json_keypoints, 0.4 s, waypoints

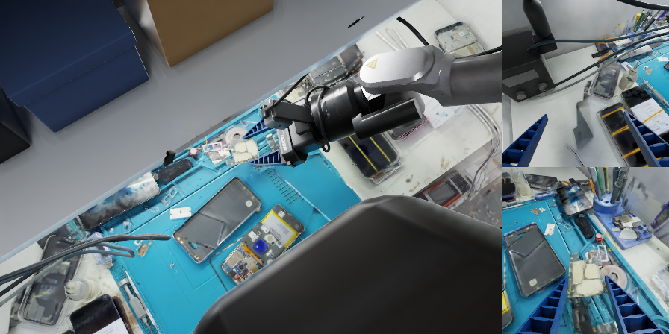R 379 -164 41, 33 74 -59, 91 -41 1, 48. L 249 409 155, 76 -33 -56, -40 -91 -1, 101. Camera 138 0 793, 27 -18 -95, -56 -83 0
{"right": {"points": [338.7, -253.1, 111.7, 347.6, -150.5, 41.3, 409.9, -178.3, 41.6]}, "left": {"points": [158.0, 448.6, 223.1, 224.5, 353.9, 154.8, 273.4, 464.6, 156.1]}}

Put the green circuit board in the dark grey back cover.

{"right": {"points": [320.8, -201.5, 103.7, 298.5, -103.2, 33.3, 351.8, -105.4, 33.6]}}
